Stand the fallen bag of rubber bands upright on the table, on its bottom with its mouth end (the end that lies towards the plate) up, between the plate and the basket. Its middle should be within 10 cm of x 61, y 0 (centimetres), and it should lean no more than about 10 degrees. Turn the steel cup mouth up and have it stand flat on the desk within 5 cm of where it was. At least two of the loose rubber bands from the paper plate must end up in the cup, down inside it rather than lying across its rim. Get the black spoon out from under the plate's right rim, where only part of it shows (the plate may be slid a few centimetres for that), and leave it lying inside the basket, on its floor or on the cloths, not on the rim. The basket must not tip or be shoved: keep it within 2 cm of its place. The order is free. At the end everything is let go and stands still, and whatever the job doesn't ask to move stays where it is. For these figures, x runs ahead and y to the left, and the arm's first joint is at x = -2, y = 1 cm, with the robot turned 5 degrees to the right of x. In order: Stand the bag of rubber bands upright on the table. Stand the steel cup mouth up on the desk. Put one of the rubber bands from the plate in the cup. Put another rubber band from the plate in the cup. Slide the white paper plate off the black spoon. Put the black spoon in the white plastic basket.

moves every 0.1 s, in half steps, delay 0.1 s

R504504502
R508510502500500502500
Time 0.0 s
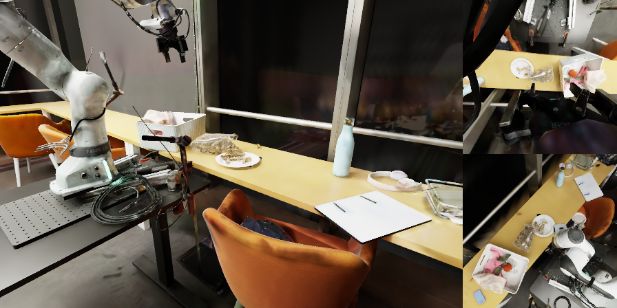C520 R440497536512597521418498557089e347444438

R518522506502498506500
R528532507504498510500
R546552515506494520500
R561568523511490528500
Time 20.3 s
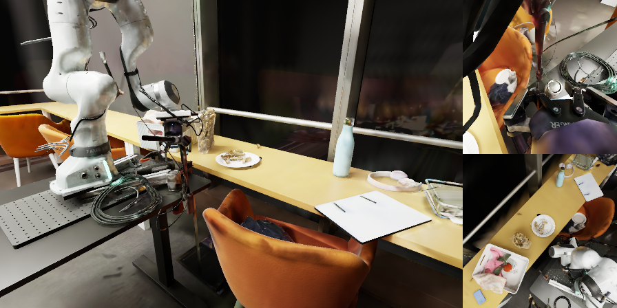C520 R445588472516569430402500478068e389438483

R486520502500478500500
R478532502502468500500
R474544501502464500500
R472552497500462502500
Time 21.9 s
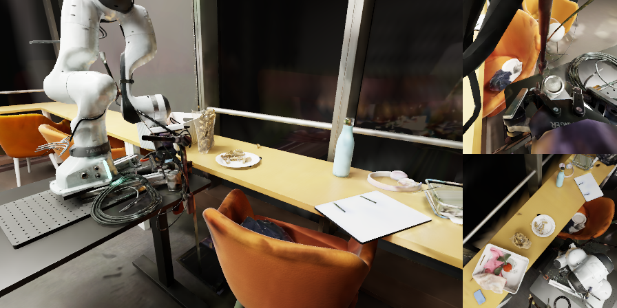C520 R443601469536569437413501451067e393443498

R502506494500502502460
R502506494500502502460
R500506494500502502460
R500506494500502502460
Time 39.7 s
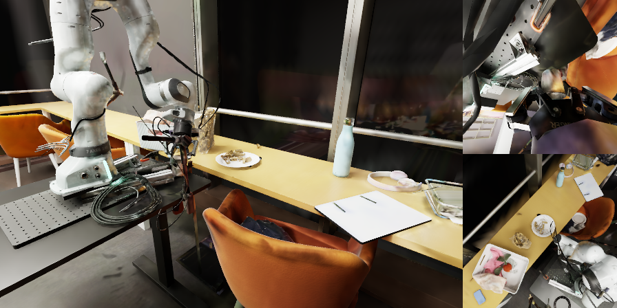C520 R446591471494581442600506497057e392438481

R504542478506502488490
R518548490504500490490
R532546497502498490490
R540544499498498492490
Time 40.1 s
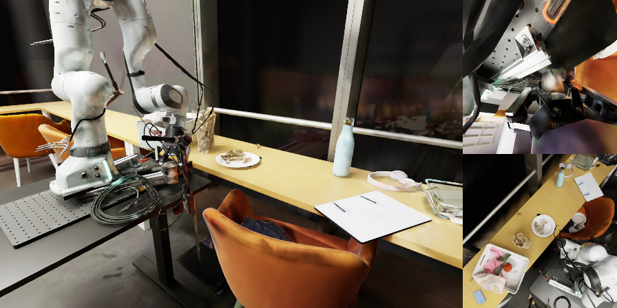C520 R440597467494583445600504495057e393438480

R542536501498498492490
R546530501496498492490
R550520505498498492490
R552516507498496492490
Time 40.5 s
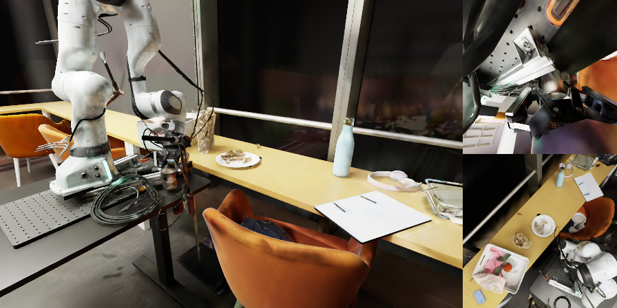C520 R438602466494583445600504495057e398441486

R550510509498496492490
R548508509498498492490
R548506509498498492490e511514534
R546504511498498492490e509514532
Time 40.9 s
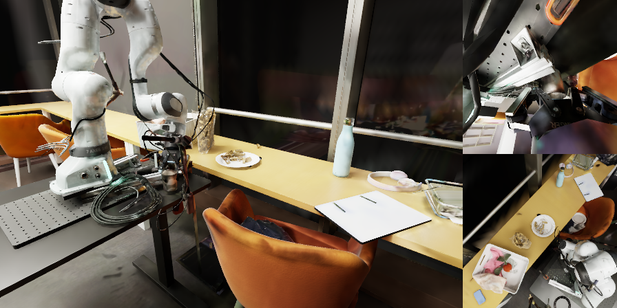C520 R439604465494583445600504495057e399442488

R546502511498498492490
R546502513498496492490
R540502511500498494490
R526502505
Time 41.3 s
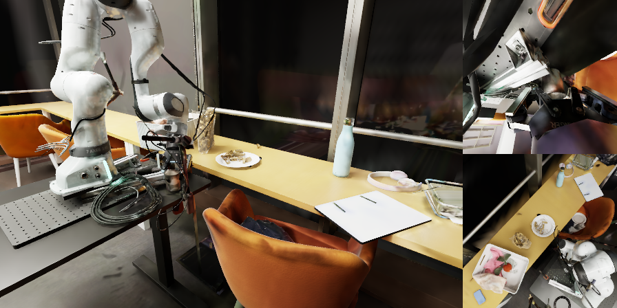C520 R442604466496583445600502496057e400443490

R512502502
hold
hold
R496498500
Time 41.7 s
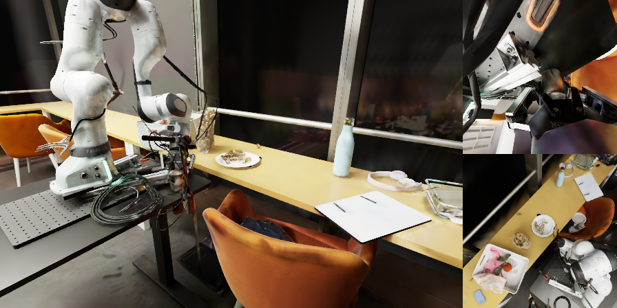C520 R445604466498583444600500496057e401444492

R496498500
R496498500
R496498502
R496498502
R496498502
R496498502
R496498502
R496498502500500500514
R496498502500500500512
R496498502500500500512
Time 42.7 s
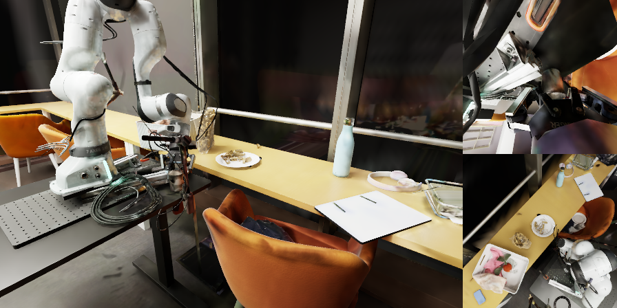C520 R445605466498583444600500496057e401444492

R498498502500500500506
hold
hold
hold
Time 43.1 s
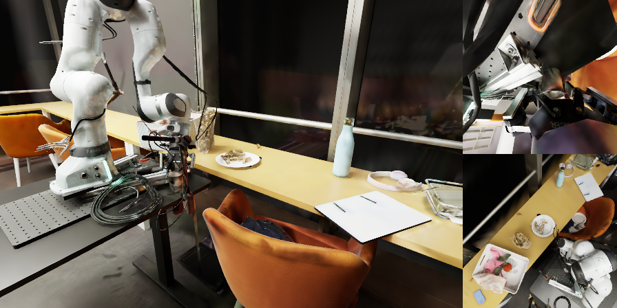C520 R445604467498583444600500496069e400444492

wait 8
R500492500
R500486500
R500470506
R500456510
R502440516502494504500
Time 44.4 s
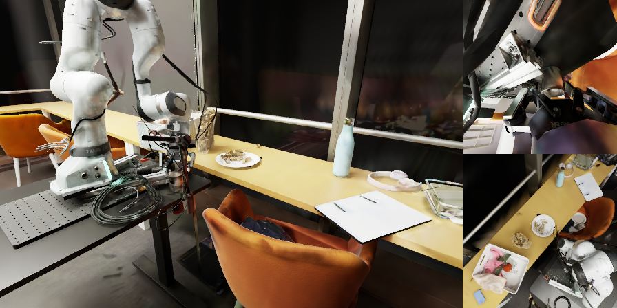C520 R445603467497582443600500496069e399443490

R502428520504488508500
R511428528505466524500
R519432536507446538500
R535450545507424554500
